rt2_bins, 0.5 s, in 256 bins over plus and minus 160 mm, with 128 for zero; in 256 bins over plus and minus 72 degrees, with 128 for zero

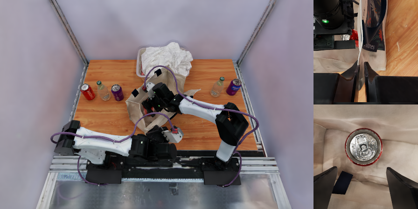R 293 53 125, 43 57 -70, 80 -60 0, 80. L 129 26 209, 85 -29 -43, -52 -53 -67, 7. Camera -184 13 970, 50 2 -87, 1 -100 -2

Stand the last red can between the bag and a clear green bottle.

0 142 148 104 128 128 128 20 128 128 128 128 128 128 255
